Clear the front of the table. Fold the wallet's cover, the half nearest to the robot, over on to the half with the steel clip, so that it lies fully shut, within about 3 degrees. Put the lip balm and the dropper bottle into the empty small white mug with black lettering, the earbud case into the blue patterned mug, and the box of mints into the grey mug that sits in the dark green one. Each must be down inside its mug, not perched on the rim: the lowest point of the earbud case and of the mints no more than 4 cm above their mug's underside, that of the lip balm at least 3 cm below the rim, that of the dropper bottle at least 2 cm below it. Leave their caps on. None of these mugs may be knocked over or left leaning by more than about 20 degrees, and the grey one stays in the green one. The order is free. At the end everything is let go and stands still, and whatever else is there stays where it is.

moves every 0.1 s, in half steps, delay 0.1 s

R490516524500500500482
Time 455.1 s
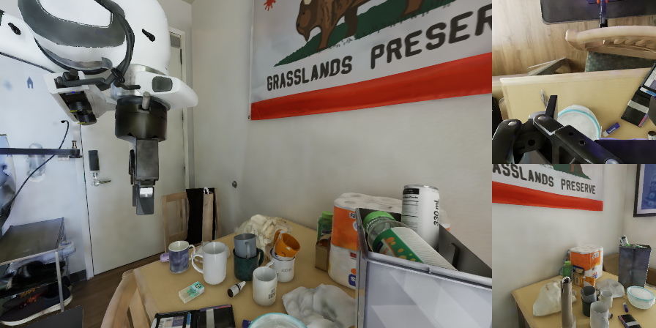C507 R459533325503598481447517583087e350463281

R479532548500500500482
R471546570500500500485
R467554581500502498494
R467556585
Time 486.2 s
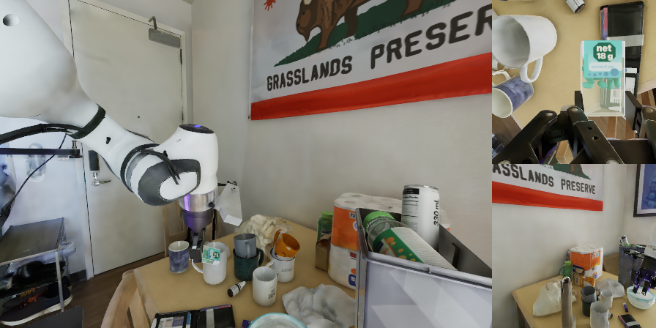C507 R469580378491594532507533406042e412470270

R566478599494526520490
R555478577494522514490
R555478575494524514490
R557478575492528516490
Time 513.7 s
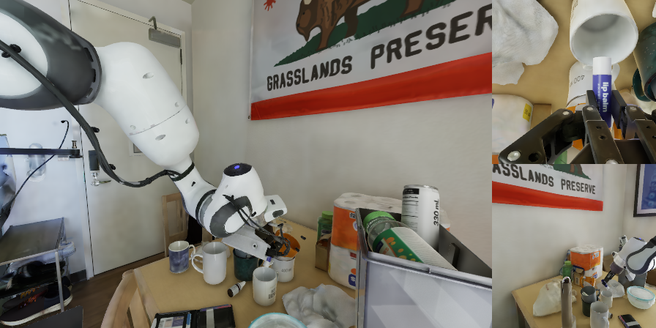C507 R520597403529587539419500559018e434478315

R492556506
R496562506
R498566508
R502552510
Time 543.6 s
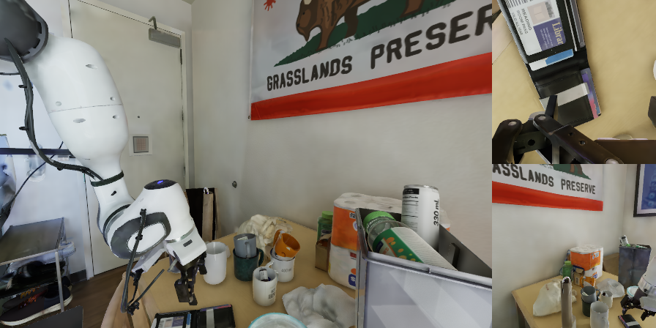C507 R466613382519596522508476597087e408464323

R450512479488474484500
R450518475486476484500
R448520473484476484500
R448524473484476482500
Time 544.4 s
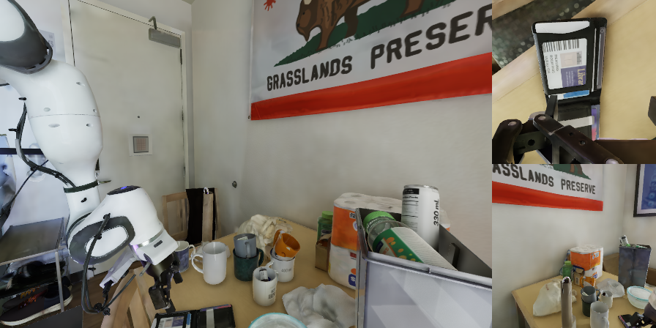C507 R450617378528595514490488599087e391464336

R492520474484488486500
R496518476486490488500
R498516476488490488500
R498514476488490488500
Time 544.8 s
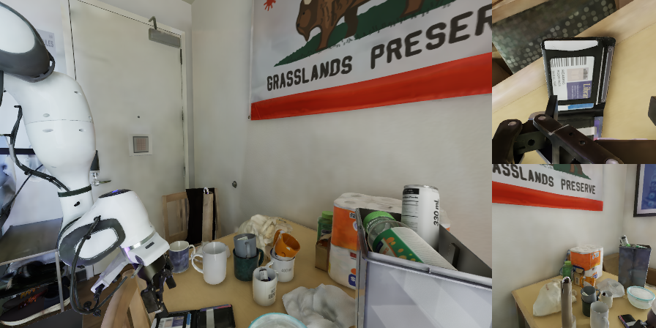C507 R447620377531595510487494599087e385466341

R498512476488490488500
R500510478490492490500
R504508480492492492500
R510506482492492492500
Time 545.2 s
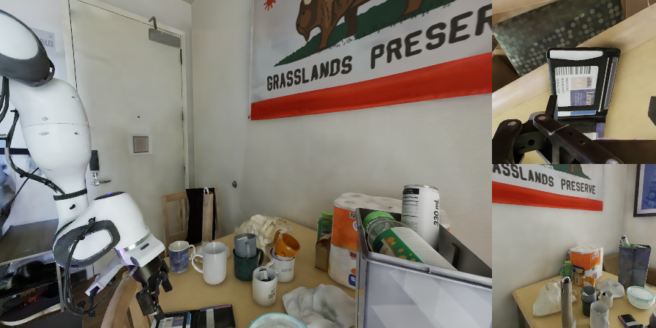C507 R445621376533594508486497599087e382467343

R514504482494494494500
R512502484494494494500
R512502486494494494500
R510502488496494494500
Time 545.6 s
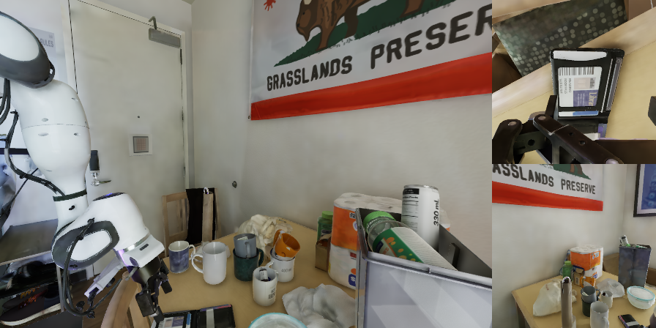C507 R446621374534594507485498599087e381468344

R506502492498496496500
R502502494
hold
hold
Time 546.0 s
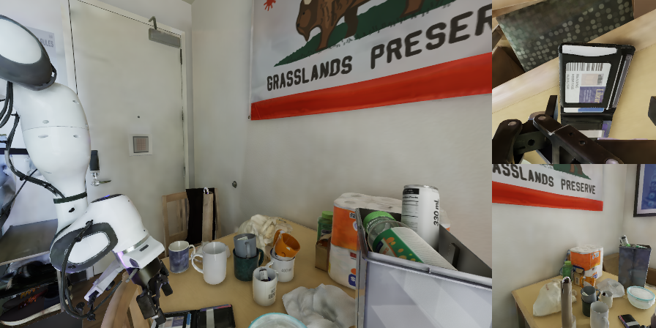C507 R447621373536593506483500599087e381468346

R496502504
R498502504
hold
hold
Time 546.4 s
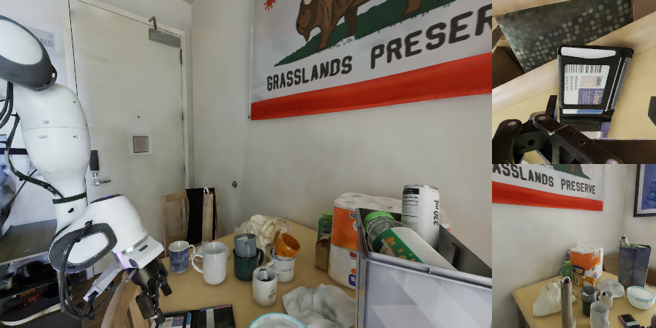C507 R446621373536593506482500598087e381468346

hold
hold
hold
R498498504
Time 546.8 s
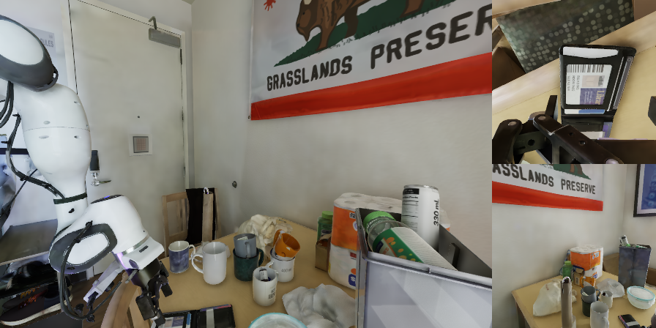C507 R446622373536593506483500599087e382469346

R498498504
R498510502
R498520498500498500500
R498530496
R502538490
R502542490
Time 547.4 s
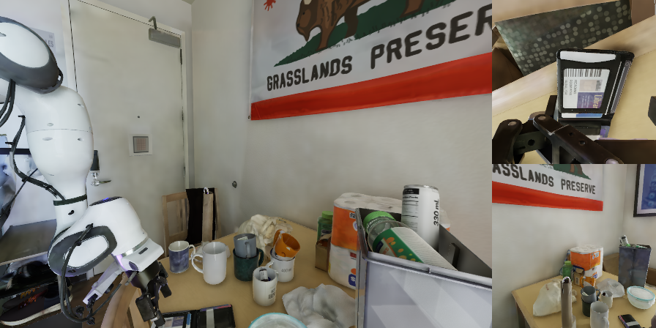C507 R446624373535593508482499598087e384470347

R502542490
R504540494
R504530498
R504528498
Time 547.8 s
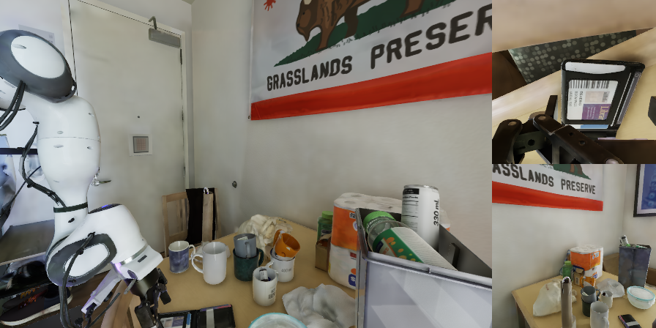C507 R446628372535593507482499598087e387473351

R502528498
R502530498
R502530496
R504526496
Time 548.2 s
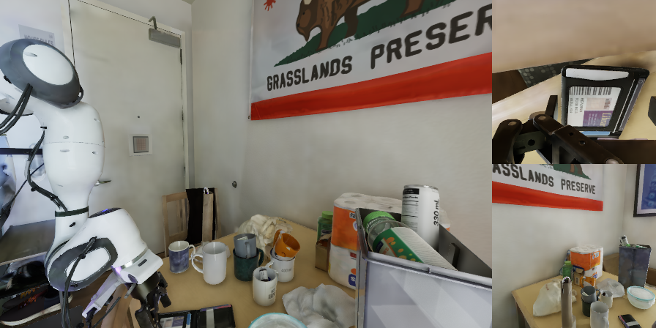C507 R446630372535593507482499598087e389475353

R502520498
R502516500
R500512500
R500512500
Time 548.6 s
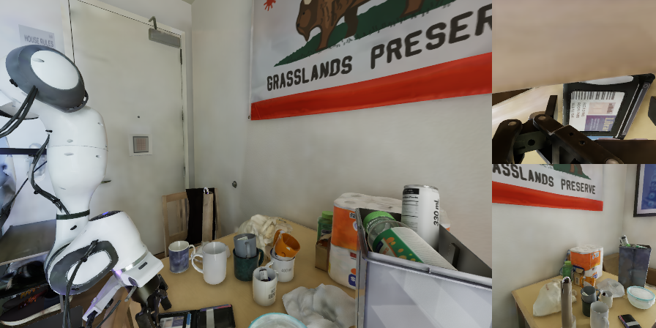C507 R446631372536593507482500598087e389476355

R500510500
R500510498
R502506498
R502504498
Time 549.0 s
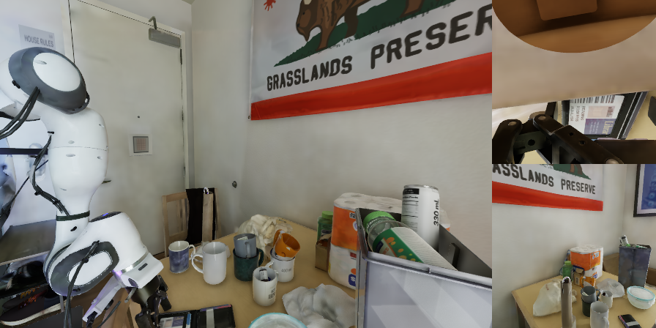C507 R446632372535593506482500598087e390477356

hold
hold
hold
hold
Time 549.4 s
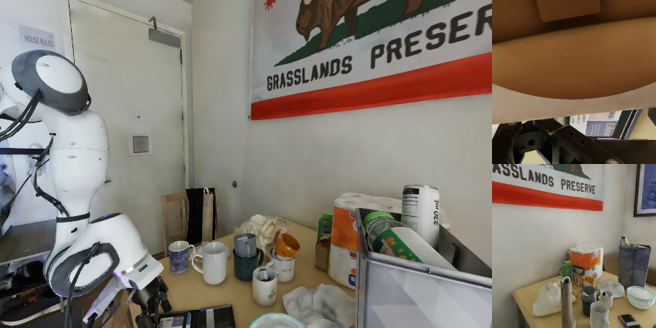C507 R446633371536593506482500598087e390478356

R500498500500498500482
R500498500500498500482
R500498500500500500485
R500498500500500500490
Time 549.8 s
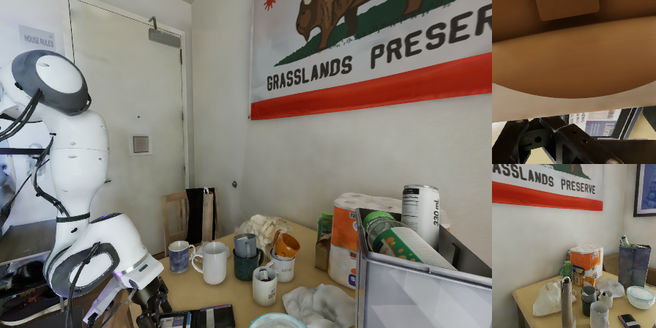C507 R446633372536593506482500598080e390477356

R500498500500500500490
R500498500500500500490
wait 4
R500488500
R500480500
R500474500498500506490
R498470500498500512490
R494466502496500524490
R492462504495498534490
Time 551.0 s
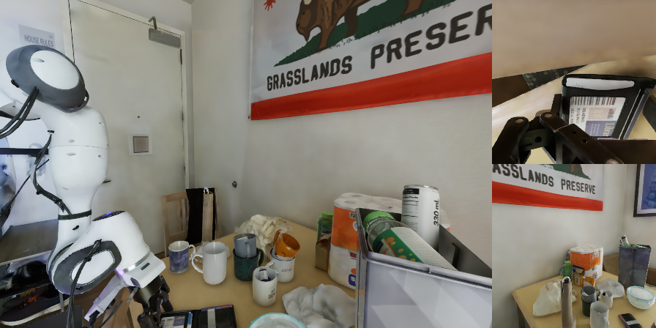C507 R447631371533594505483501599080e391474352

R494460506495498536490
R498458504497498536490
R494460504497496534490
R490466504497496532490
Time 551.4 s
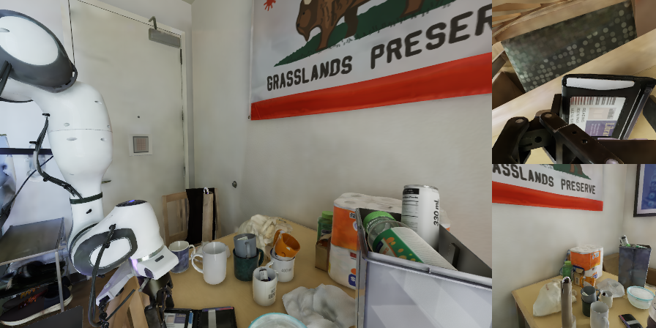C507 R447628371517599502484501599080e396468341

R490464504495496538490
R490462506493496546490
R494460508491498552490
R498456510493498554490
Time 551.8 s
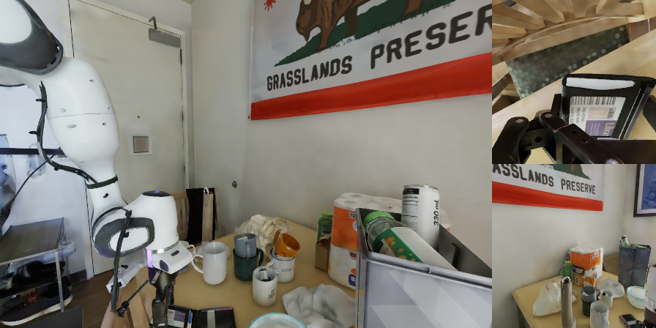C507 R447624370500600498483502599080e400465332

R500458514493498556490
R498464516493498556490
R500468518493498556490
R504478518493498556490
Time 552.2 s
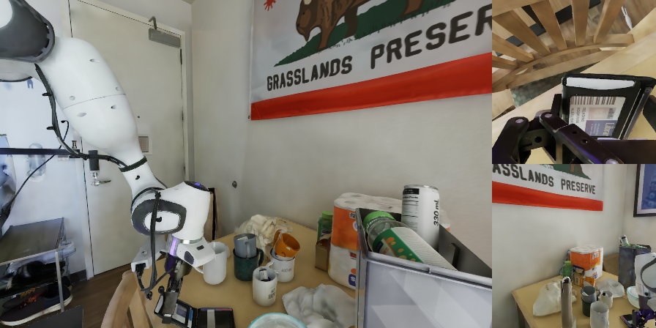C507 R449617370474596494483501599080e404464328

R506486520491498558490
R510492522491498558490
R514496524489498560490
R516498528491500560490
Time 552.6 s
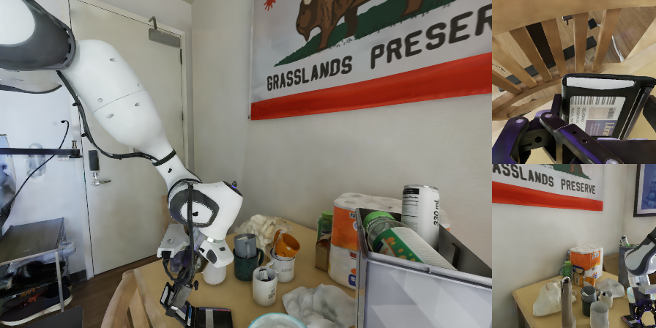C507 R451612369447584489482501598080e414470332

R518500528491500560490
R519500530491500560490
R521500530491498560490
R523502532491498560490
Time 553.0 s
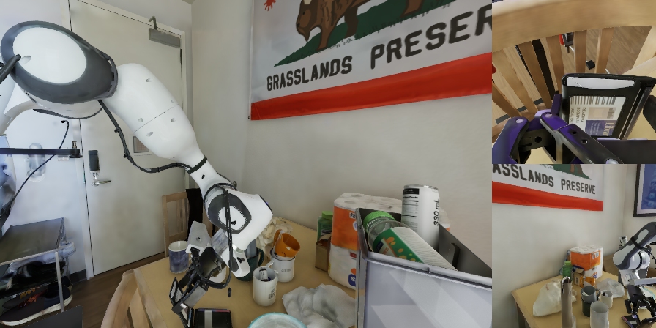C507 R454609370427567485482502598080e426482338

R525504532491498562490
R525506532493500560490
R519510530495500546490
R517514530495500540490
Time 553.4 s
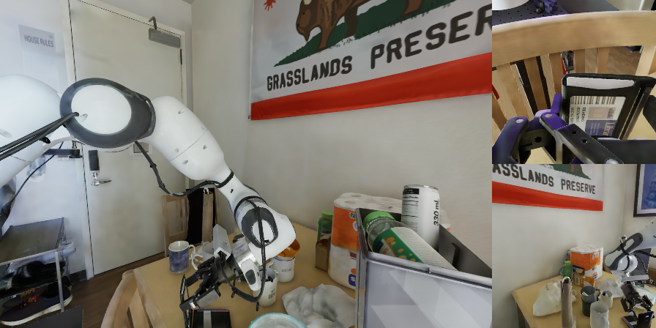C507 R457608371412545483482502598080e438498342

R515512530495500536490
R515506530495500536490
R511506530495500530490
R508514528496500522490
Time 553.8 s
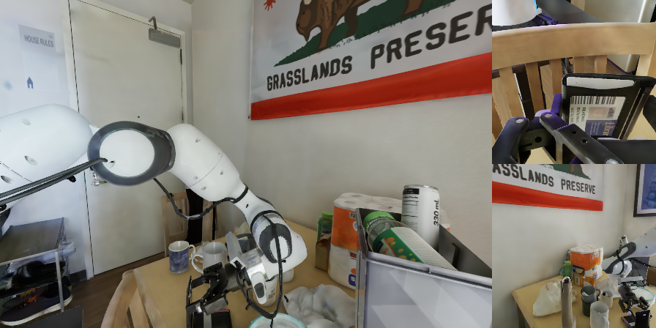C507 R460609371407531482481500598080e445512342

R502518526496500514490
R498514526496502510490
R494506524498502506490
R494504524
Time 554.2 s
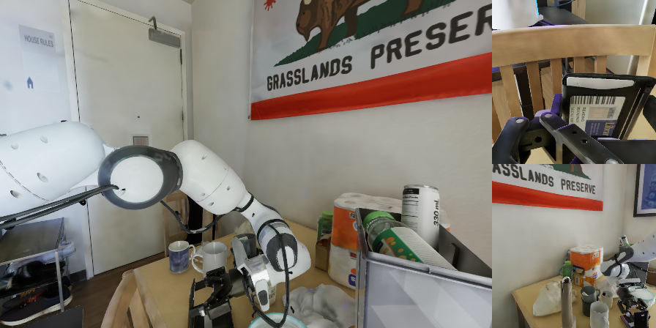C507 R461611371406527481480500598080e448519342

R492504524e498522512
R492504524
R492504522
R492506516
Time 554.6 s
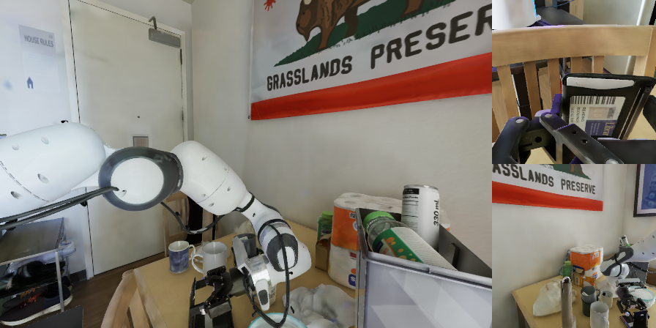C507 R461611373405527483482499598080e448520342

R492506510
R494504506
R496504504
hold
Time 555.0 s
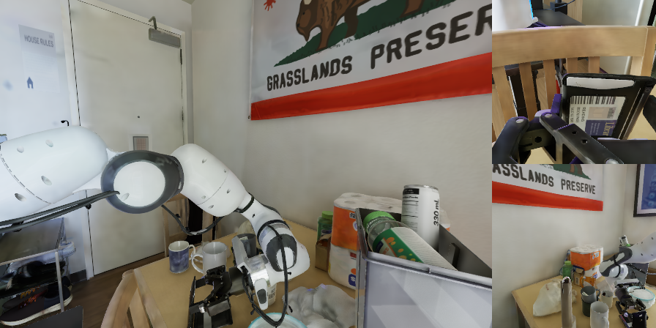C507 R460612374405525482481500598080e447521343

hold
hold
hold
hold
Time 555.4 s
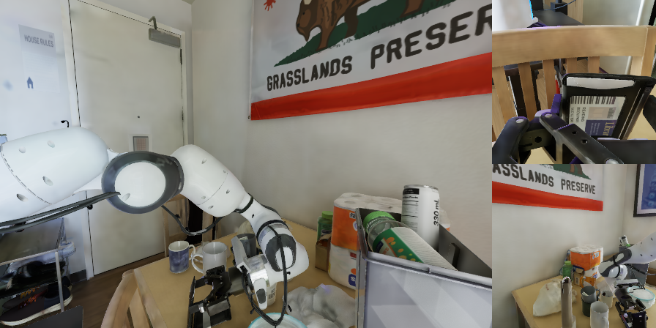C507 R460612375405525482481501598080e447522344

R504500498500500500514
R508500498
R518498496500500496500
R528496496500500492496
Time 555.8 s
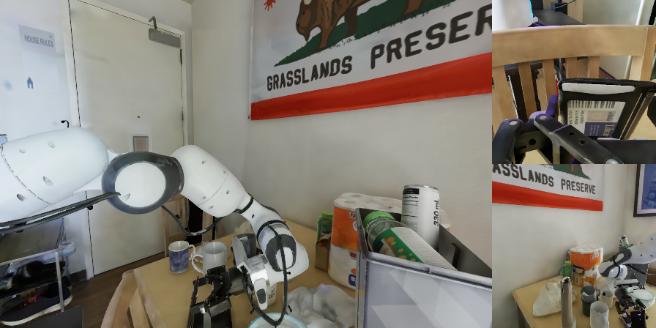C507 R460612375405525482481501598087e447522344

R534490499502500488495
R538488499502500484500
R538482501504500478505
R534476501504500474505
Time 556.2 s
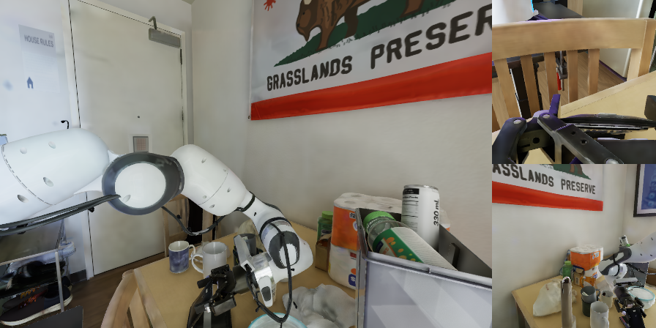C507 R465613375407531483482501598083e447521344

R528462500505498470500
R520450498505498466500
R508438494505496462500
R500430488505496460500
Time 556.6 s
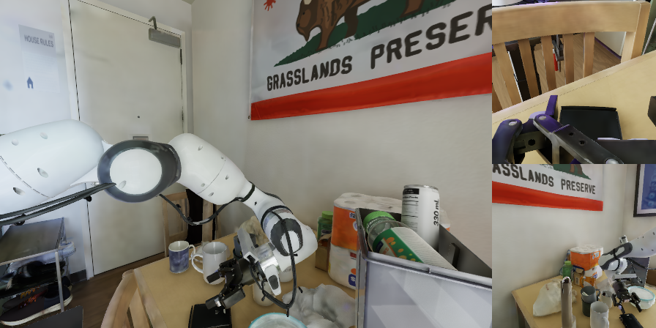C507 R471610378412545485484500599087e445514344

R488440482503496470500
R480454476502496482500
R476474472500496492500
R479490470
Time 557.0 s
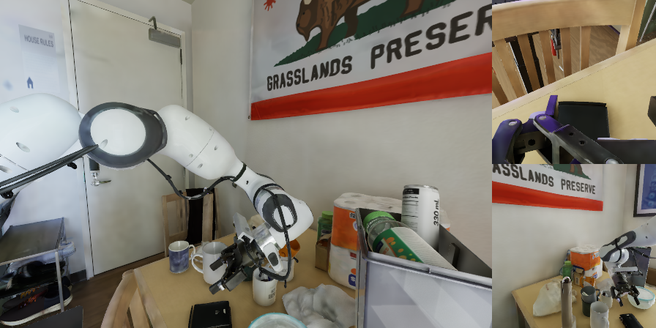C507 R472602380418556486484500599087e440503344

R483498470
R486498474500494496500
R486492480
R484490486
